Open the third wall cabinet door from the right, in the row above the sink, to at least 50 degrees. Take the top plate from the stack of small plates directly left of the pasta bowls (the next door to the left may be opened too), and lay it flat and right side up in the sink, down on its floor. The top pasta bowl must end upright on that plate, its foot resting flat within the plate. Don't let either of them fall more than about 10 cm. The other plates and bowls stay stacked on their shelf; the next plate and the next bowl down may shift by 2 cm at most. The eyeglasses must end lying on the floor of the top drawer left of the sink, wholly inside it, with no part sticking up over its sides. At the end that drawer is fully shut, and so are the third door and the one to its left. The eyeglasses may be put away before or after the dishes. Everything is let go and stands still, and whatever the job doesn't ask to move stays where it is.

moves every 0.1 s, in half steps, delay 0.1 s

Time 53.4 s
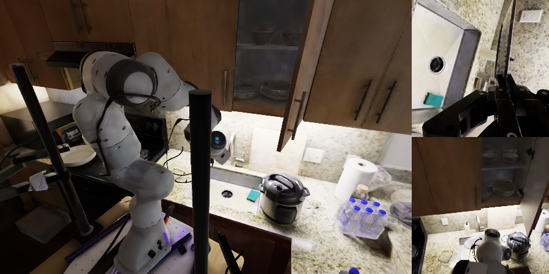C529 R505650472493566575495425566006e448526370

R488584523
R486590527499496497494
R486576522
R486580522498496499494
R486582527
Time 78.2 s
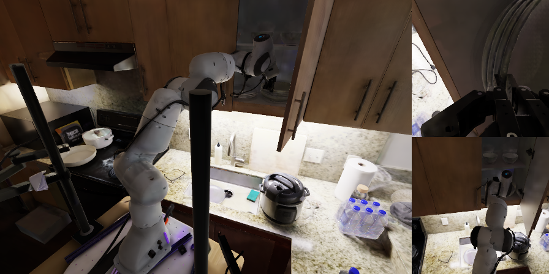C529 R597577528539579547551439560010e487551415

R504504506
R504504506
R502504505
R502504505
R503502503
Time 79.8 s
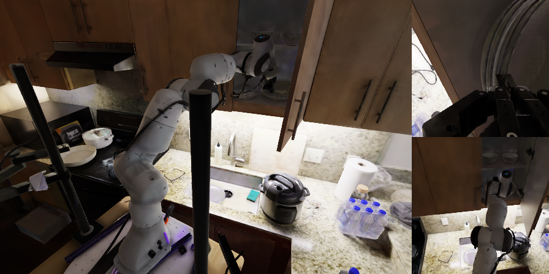C529 R598577529539579547551439561006e487552416

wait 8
R501480498503500499493
R499462497503500497493
R499444497506500496493
R499428497507500494493
R497410497510498491493
R493396495513498490493
R477388482513492490493
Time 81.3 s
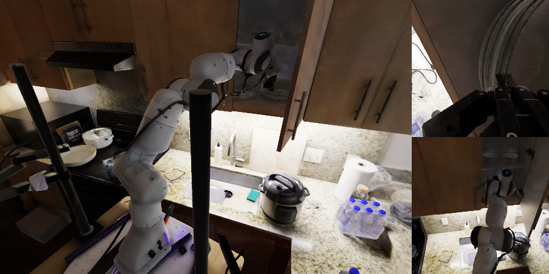C529 R597573528539579547551439561007e487551415

R463386469513488490493
R451390457512484492494
R440404451511482494494
R447434462509486495494
R458458476506490496494
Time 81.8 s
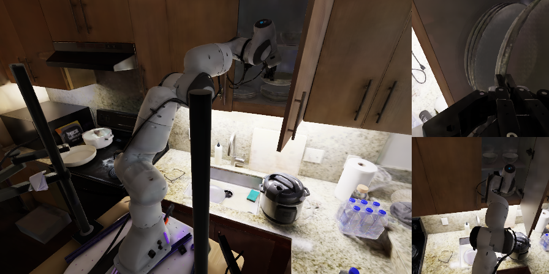C529 R593559524538576553544435561006e483546411

R469474487506494496494
R477480497506496496494
R483480499506498496494
R487474499507498494494
R488474497506498496494
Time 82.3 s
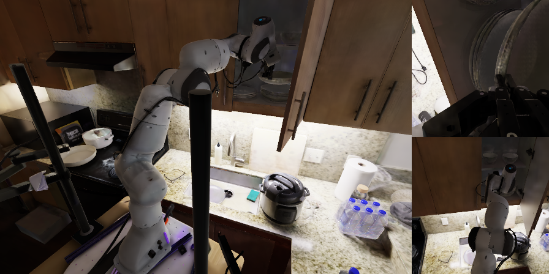C529 R590557522537575555542434562006e480542407

R491482496
R495492496
hold
R504504502
R505504504
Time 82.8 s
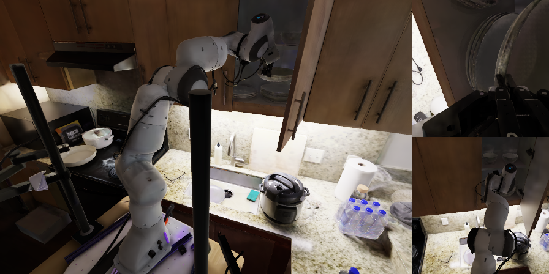C529 R588555521537574556541432561006e478540405

R505500504
R505498504
R505498504
R505498504
R505498504
R505498504
R505498504
R505498504
R505498504
R503498503
R503498503
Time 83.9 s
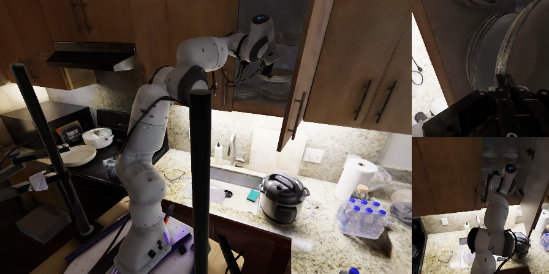C529 R589555521537574556541432561006e478540406

hold
hold
hold
hold
R496502498
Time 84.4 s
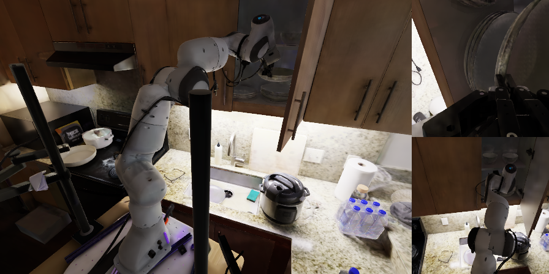C529 R589554522538573557541432561006e479540406

R481502472
R469504445499496502494
R468504443
R457506421497496501494
R448508408496496498494
R437512397496496498494
R443514409
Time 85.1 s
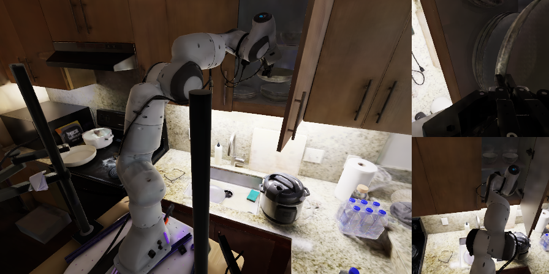C529 R586554514535573558539432562006e474536400

R438516404497496501494
R438518400
R437520393497496501494
R447518406
R444518402498498499494
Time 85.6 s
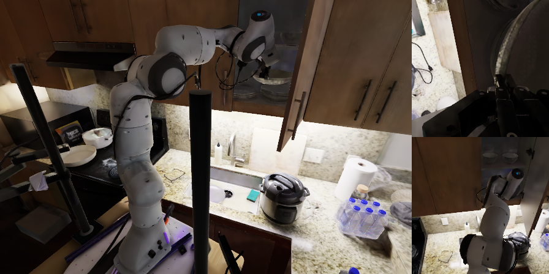C529 R578554499532574559537433564006e462529390

R441518399498496499494
R438518391497496501494
R445518405
R439522403497496501494
R433528402497494503494
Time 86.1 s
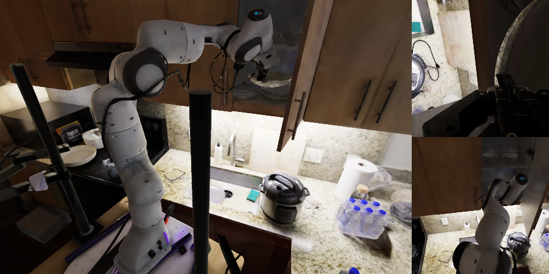C529 R572554488532574559535433566006e453527382

R426532397497492503494
R435528412497494503494
R430536414497492503494
R422544417497490503494
R417554415496488505494
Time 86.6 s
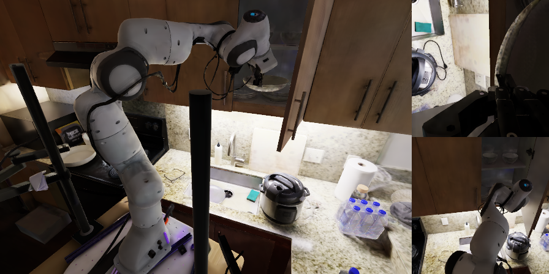C529 R564557475529575559531434569006e443526374

R427548426498492506494
R426554434498490504494
R420562442498488504494
R413572444498486504494
R424562453498488504494
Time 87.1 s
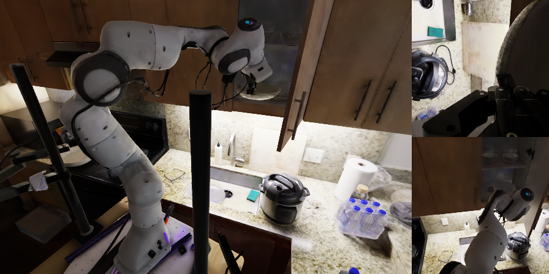C529 R555565466524577559526436572006e434527368

R423566461498488504494
R421572471498486504494
R415582475498484504494
R429568478500488504494
R432570482501488503494
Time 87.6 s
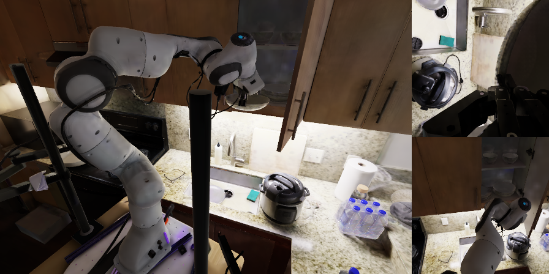C529 R543578462517580558520440577006e428528363

R432572486501488503494
R429580489499486502494
R437568489500490500494
R437568489500490500494
R435572490502488501494
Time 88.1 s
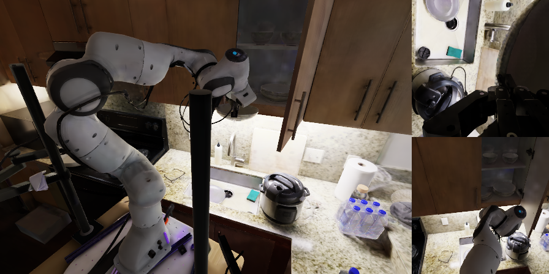C529 R536590463512581557514442580006e426529360

R428578491502486501494
R437566491502488501494
R437568491500488500494
R437570491500488500494
R431580493500488500494
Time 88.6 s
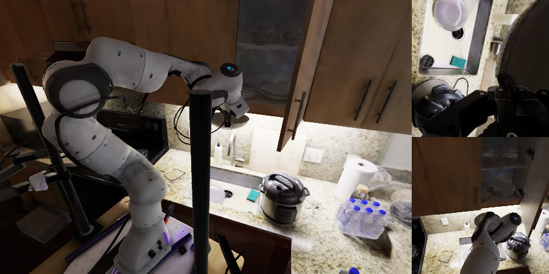C529 R527602464506582556508443582006e425530358

R441566490500490500494
R440570492499490502494
R443574495499490502494
R439584500499488502494
R451572499500490500494
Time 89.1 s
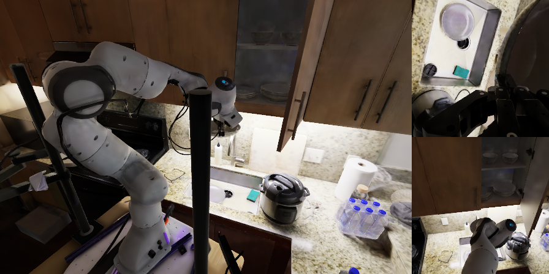C529 R519615465502583555501445583006e427529357

R454578502499492502494
R456582505499492502494
R456590507497490501494
R462576503497492501494
R466580507497492501494
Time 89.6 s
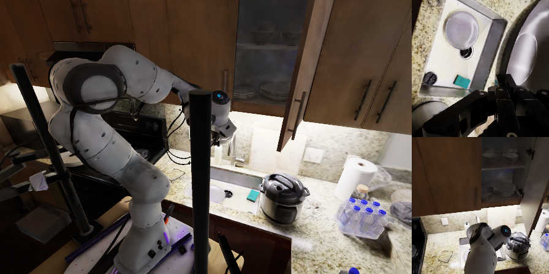C529 R512630468498584554496446584006e433528361

R469584511497494501494
R469592513497492501494
R473578506497494501494
R479582508497494501494
R482582512
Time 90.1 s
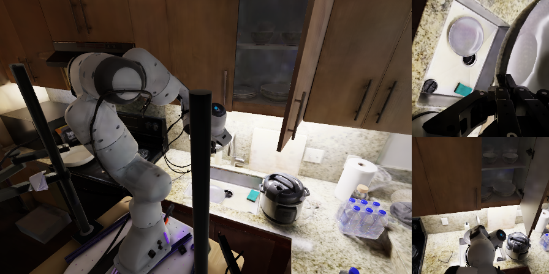C529 R508643471496585552492447585006e440526368

R486588518497496501494
R489572517
R495574522497496501494
R500578526
R501584529497496501494
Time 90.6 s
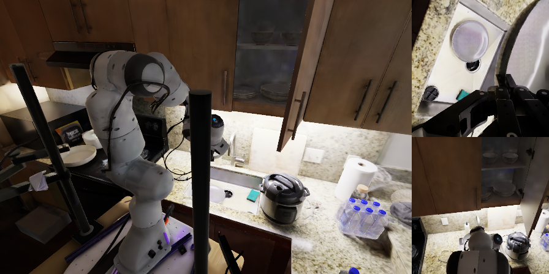C529 R506659476494585552491448585006e450527383

R503570523
R503574523
R504578526498498499494
R503584529498496499494
R501570522
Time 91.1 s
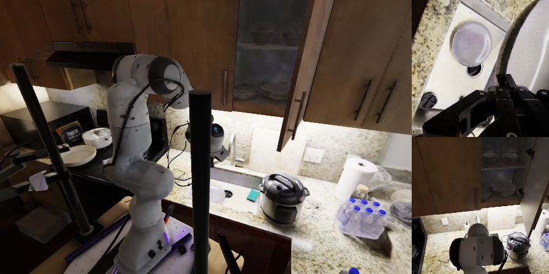C529 R506673481493586551490449585006e457531399

R501574524
R499576528496498498494
R497582532
R496568524
R499572523496496498494
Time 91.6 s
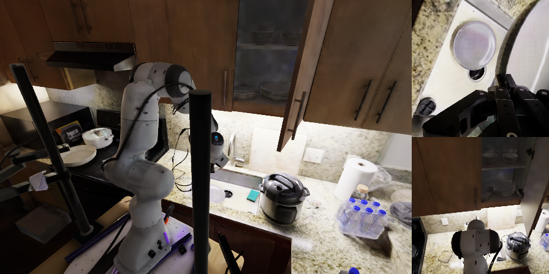C529 R507686487493587549489450586006e463538413

R501574524
R501580529
R500566522
R499570523498496499494
R500574526
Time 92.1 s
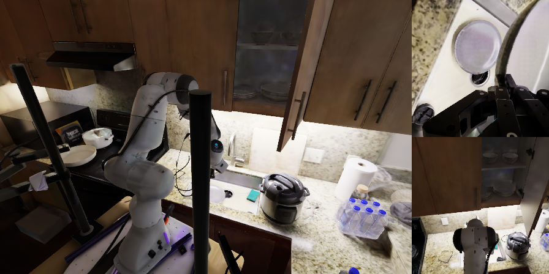C529 R507702493493587548487452587006e468549426

R500580530
R499564523
R499568523
R500572526499498502494
R500578530
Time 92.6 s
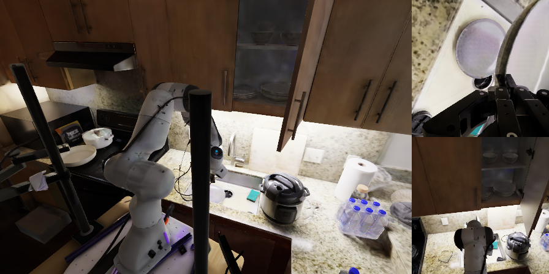C529 R508714498493588547486452587006e471560435

R501564524
R500568526
R502572527
R504578532500496500494
R502564525
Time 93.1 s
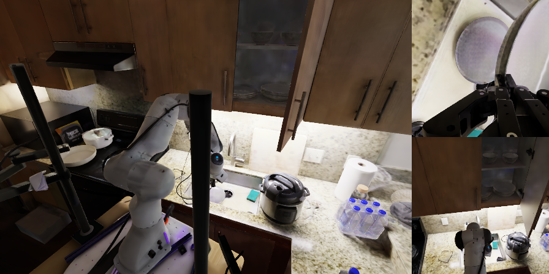C529 R509730504492588547486453587006e474574443

R502568525
R504572526
R506578531
R507564525
R506570527
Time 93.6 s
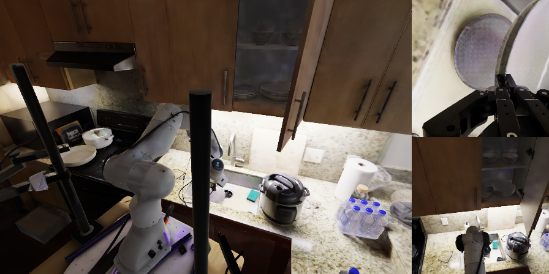C529 R511744510492588547484453587006e475588447

R506570527
R506568527
R505564524
R505546515
R503538512
